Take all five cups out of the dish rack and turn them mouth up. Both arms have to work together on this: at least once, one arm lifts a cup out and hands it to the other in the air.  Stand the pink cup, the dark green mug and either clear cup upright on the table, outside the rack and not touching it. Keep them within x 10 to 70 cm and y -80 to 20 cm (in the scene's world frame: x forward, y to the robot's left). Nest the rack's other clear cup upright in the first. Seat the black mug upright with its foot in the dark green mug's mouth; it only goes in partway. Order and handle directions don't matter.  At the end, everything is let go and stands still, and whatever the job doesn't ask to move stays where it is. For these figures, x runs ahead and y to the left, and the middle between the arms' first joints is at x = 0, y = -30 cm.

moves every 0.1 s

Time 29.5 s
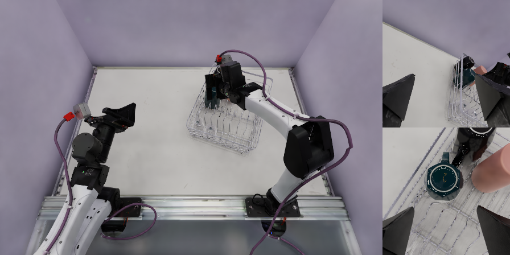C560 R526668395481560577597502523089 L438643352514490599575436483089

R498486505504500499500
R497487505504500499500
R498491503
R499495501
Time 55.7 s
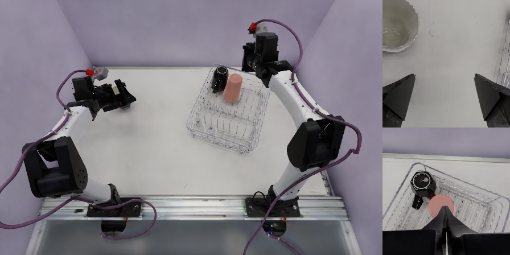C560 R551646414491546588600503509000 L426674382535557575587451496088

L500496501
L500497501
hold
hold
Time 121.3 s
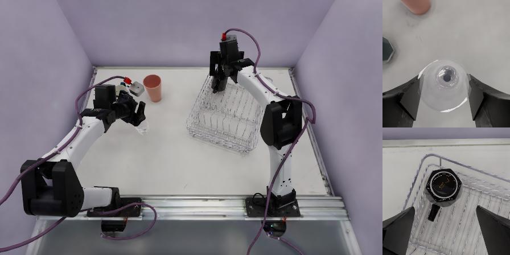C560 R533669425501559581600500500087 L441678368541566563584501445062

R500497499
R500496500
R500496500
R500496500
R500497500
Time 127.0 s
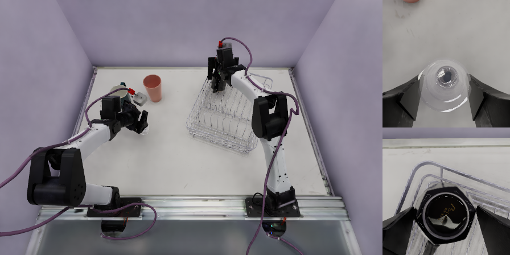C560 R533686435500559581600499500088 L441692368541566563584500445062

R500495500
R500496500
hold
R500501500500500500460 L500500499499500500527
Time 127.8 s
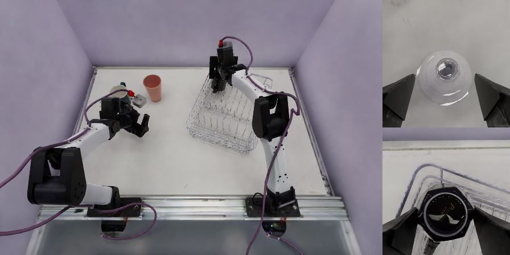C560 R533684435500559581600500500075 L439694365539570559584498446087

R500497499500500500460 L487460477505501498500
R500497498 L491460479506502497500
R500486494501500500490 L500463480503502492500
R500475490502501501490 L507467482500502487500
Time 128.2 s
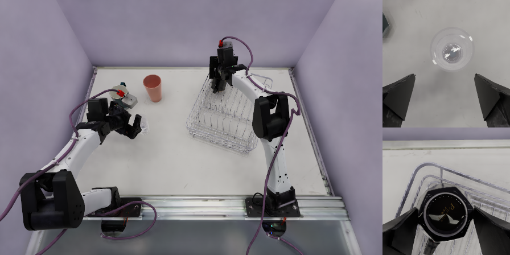C560 R533684435500559581600500500075 L434686360537568563586500448088

R500462487504501501490 L515468489498500482500
R500448486506501502490 L521465496498498478500
R498443490508501502490 L524467500499498479500
R497435492510501503490 L524469502499498478500
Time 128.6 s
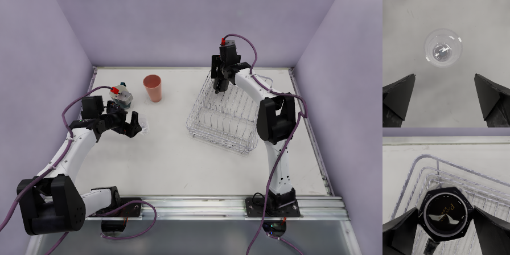C560 R535677430500559581600500500075 L436680357545566560586485452088

R497433493511501503490 L524471503499497478500
R498435492510501503490 L524470503498497477500
R498434491509501503490 L524469505498496476500
R496432490509501504490 L525467506498496475500
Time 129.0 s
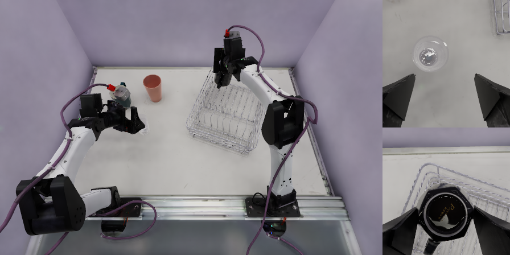C560 R536666427499556583600501501075 L440677357551562559585471457088

R494433491510501505490 L523469506498496476500
R488435488510501511490 L525466508498495474500
R482438484510501516490 L526462510499495472500
R474447480509500524490 L528458511499494470500
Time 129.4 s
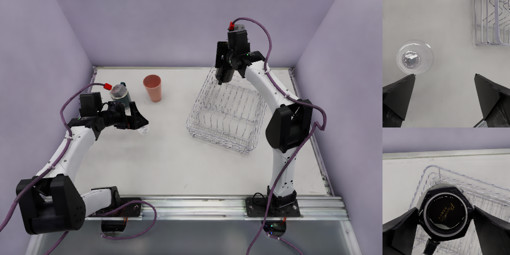C560 R536653423497553584600506500075 L445672358559555559580450468088

R468459477507499529490 L530457511499494469500
R464473475504498532490 L531457510498494468500
R461479478504498533490 L530458508498495468500
R459478481505498535490 L532460505497496467500
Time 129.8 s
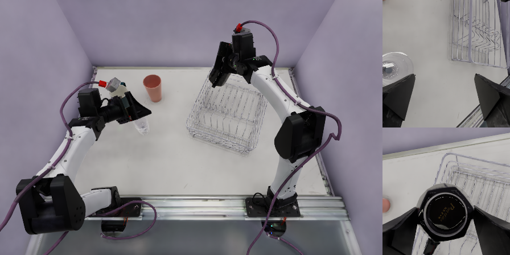C560 R531652413485554583596528499075 L449665361564543564568430479088

R458474481506499536490 L533462502496496467500
R457467482507499537490 L532462501496496468500
R457462483508499537490 L532460501497496468500
R457460484509499538490 L530458501498495468500
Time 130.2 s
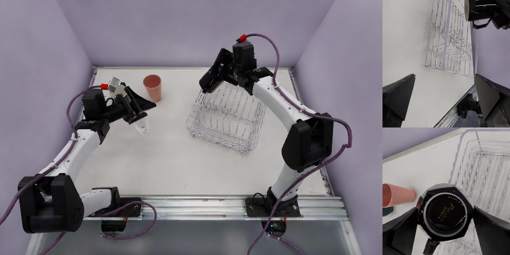C560 R524654405473551581586552496075 L457660363568531566548413491088

R458461483508498538490 L529457501498495468500
R458463483508498538490 L527455502499494469500
R458462483507498538490 L525454503499493469500
R458461482507498538490 L523455503499492470500
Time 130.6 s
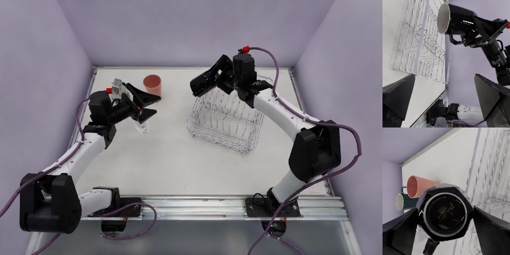C560 R517654397461544581569572494075 L464653364570519569525403501088

R459459482508497539490 L521457502499492470500
R460458481508497539490 L516462501500493475500
R461457480508498540490 L511466501502494479500
R462455481508498539490 L506472500503496485500
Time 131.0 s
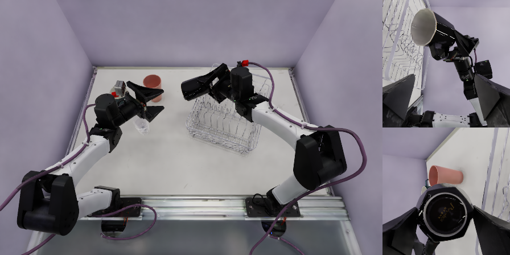C560 R510655390453535581551586492075 L468648365568510572508401507088

R465454482508498537490 L504478498504498490500
R470453487509498533490 L504483496505500493500
R475453490509498530490 L504486495505501495500
R479454492509498527490 L505486494505501496500
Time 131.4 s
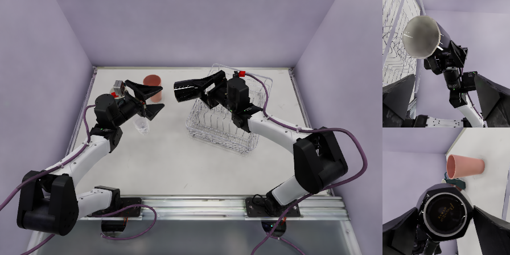C560 R503654385445524580528596491075 L468646366566507575502400507088

R481456492509499524490 L505488494505501496500
R482459492508499521490 L504488494505501497500
R483461492508499520490 L502489495505501497500
R487463495508499517490 L500489497505500498500
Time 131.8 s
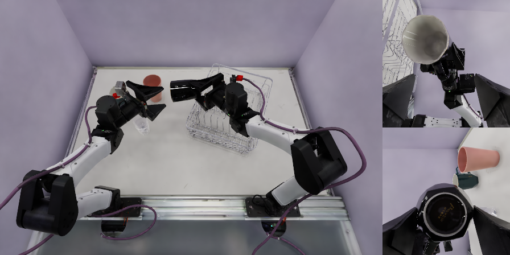C560 R499652382442517580517598492075 L469645365567504574499400506088

R489464496508500517490 L500490498504500499500
R489465496507500517490 L500494498
R489467495507500516490 L500497499
R489468496507499514490
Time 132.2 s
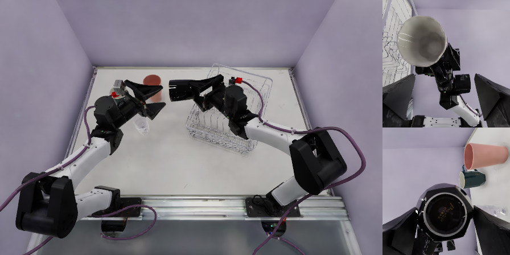C560 R498651380441513580511599492075 L469642365567501574498400502088

R492469498507500512490
R493469500507500511490 L500502501
R494471500507500510490 L500502501
R493471500507500510490
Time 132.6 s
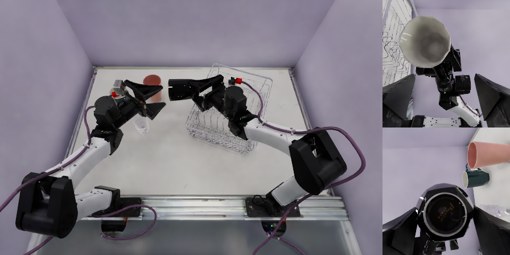C560 R497650380441511580508599492075 L469642365567501574498400502088

R494473500507500509490
R495477500506500507490
R498482502505500505490
R499488503503500503490
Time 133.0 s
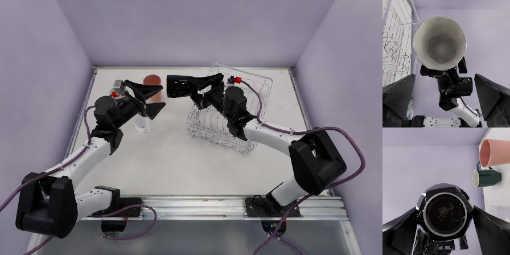C560 R496645380440504580502600497075 L469642365567501574498400502088

R500493503
R500496502
R500498502
R500498502
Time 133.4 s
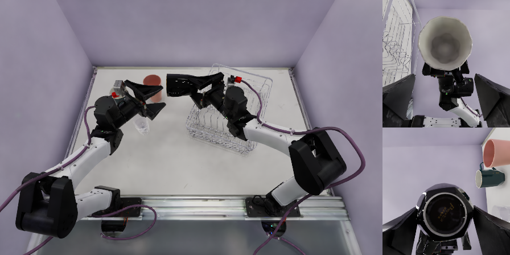C560 R496644380440502580501600498075 L469643365567501574498400503088

R500498502
R500499502
R500502501
R500505500
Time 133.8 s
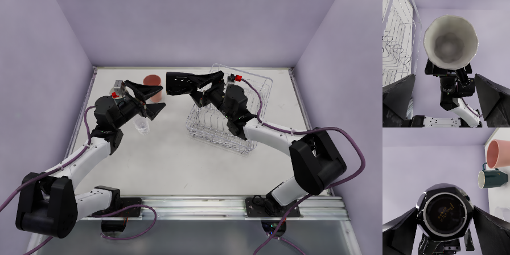C560 R496642380440501580500600499075 L469643365567501574498400503088

R499505500
R499505500
R499505500
R500505500 L506498504
R500505500 L511497508
R500505500 L520495517
R499504500 L524494522
R500503500 L520494521
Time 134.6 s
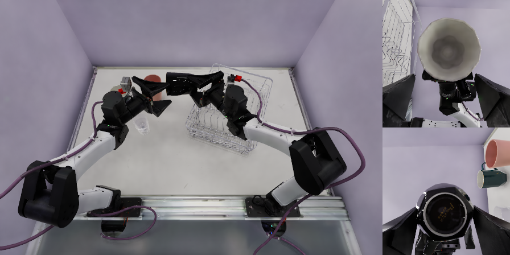C560 R496642380440502580500600498075 L475643368568503573499400505088

R500503500 L516494520
R500502501 L512494517503498500500
L511493517503498499500
L510493514503499499500
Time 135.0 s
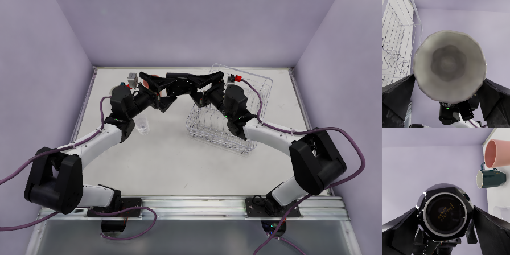C560 R496643380440502580501600498075 L480643374568505573500400506088

L508492512504499499500
L505492509504499499500
L505492508504499499500
L505491507504499499500
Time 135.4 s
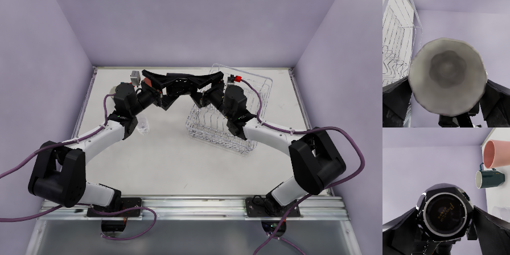C560 R496643380440503580501600497075 L482644377567505574500400507088

L506491508504500499500
L507491508504500499500
L505492506504500499500
L503492503504500499500
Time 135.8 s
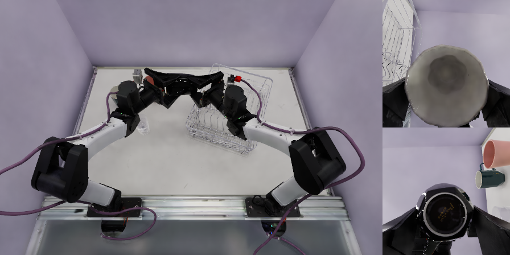C560 R496643380440503580501600497075 L484644379567505574500400507088

L501492501504500499500
L500491501504499499500
L500491501504500499500
L501491501504500499500
L501491500504500499500
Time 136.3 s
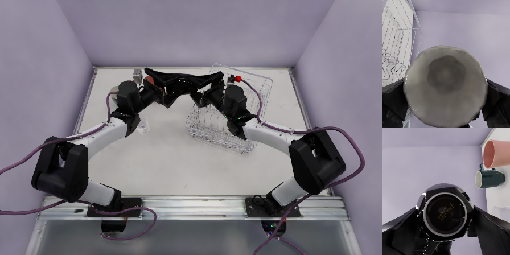C560 R496644380440503580501600497075 L484643379567504574500400506088

L501493500503500499500
L500496500
hold
hold
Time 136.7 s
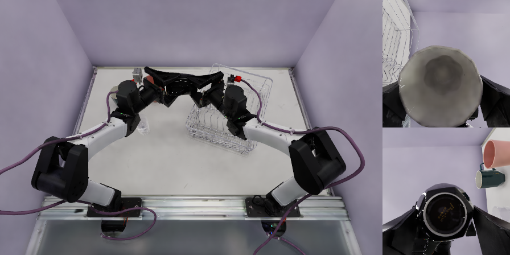C560 R496643380440503580501600497075 L484642379567502574499400504088

L500499500501500500460
L500499500501500500460
R500503499 L500498500501500499460
R500504499 L500500500500500500460
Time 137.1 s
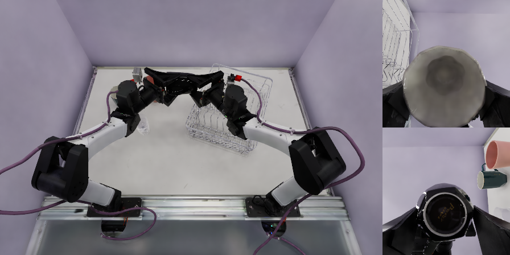C560 R496642380440501580500600499075 L484642379567502574499400503080

R500504499 L500500500500500500460
R501504500
R501503500
R500503499
R500503499
R500503499
R501503500
R500503499
R500503499
R500503499
R501503500
R500503499
R500503499
R500503499
R501503500
R501503500499500499514
R500503499499500499514
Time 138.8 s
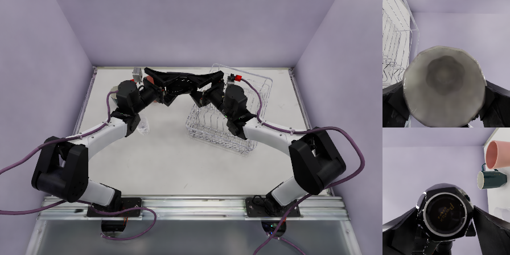C560 R496642380440501580500600499080 L484642379567502574500400503080

R500503499499500499514
R500503500 L500498499
R501503500 L500495499
R501503500 L500495498
R501503500 L500495498
R506503494 L492495498
R511503488 L484495499
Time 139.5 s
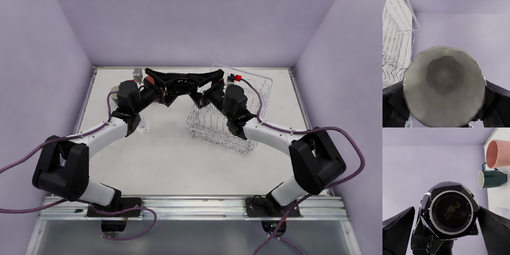C560 R496642380440501580500600499087 L484643379567503574501400504080

R519503476 L473496501501501502490
R525503467 L464498502502502505490
R524505468 L463498501502502507490
R521508474 L465498501504504513490
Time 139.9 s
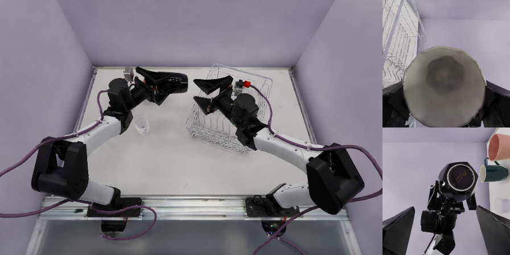C560 R503639370440498580498600502087 L473645383565507576504400506080

R517513480497500498500 L469497501506507519490
R511519489495500497500 L468495504508510524490
R507520495495501497500 L465496506509510527490
R503518500495501497500 L464503507507510529490
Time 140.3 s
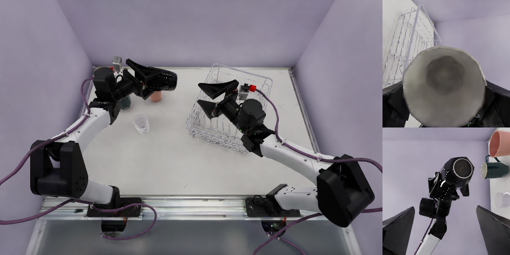C560 R505638366440497580498600502087 L463642386565515575525403497080

R503518502495501497500 L465514506504510530490
R503518502496501497500 L466523506501511530490
R502517502496501497500 L465528506499510530490
R502515502496501497500 L464528506499510529490
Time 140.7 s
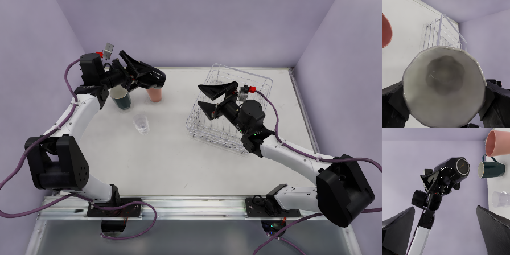C560 R506640366440499580499600500087 L451644391562529573551415490080

R502511502497500498500 L464525505500510529490
R501507502 L464522504500511528490
R500504501 L463521504500510528490
R499503500 L461521504500510529490
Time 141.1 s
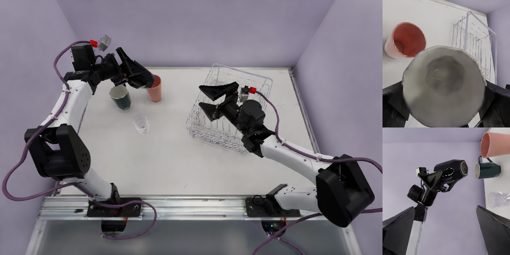C560 R507642366441501580500600499087 L441647396557543570572433483080

R498502500 L460522505500508529490
R498502500 L459522505500508529490
R499502500 L458522505500507529490
L458521505500507529490
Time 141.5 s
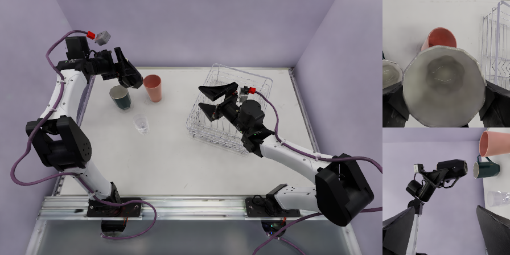C560 R506643366440502580501600498087 L430651401547554569586456476080

L457520506500507529490
L458519506500507528490
L462517505500506525490
L467516502499505521490
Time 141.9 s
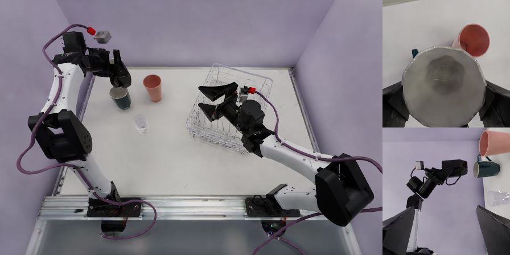C560 R506643366440502580501600498087 L419654404535563569593480470080

L474516500499504516490
L479515499499504512490
L483514499499503510490
L485514499498503508490
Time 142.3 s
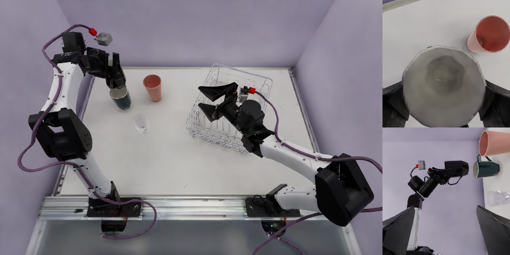C560 R506643366440502580501600498087 L415656405529566569594493467080

L487515499498502506490
L489517499498502504490
L491517498498501502490
L492519498
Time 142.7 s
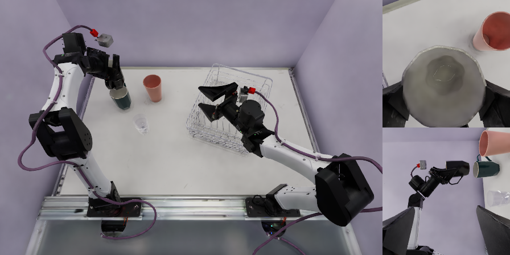C560 R506643366440502580501600498087 L413658406527567569594497466080

L493518497
L494514497
L494510498
L494509498
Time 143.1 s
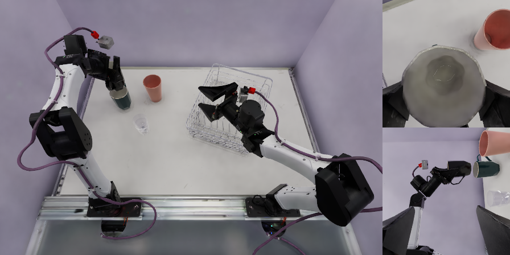C560 R506643366440502580501600498087 L413660406527567569594497466080

L494510497
L494510497
L495510497
L498508497
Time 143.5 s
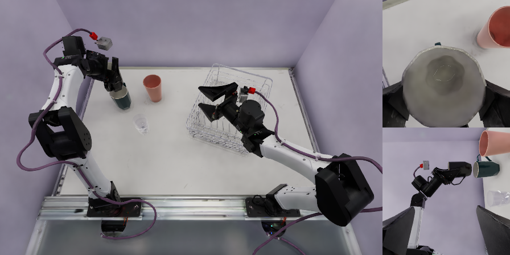C560 R506643366440502580501600498087 L411661405526568569594497467080

L501505498
L504503499
L504501500
L504500500
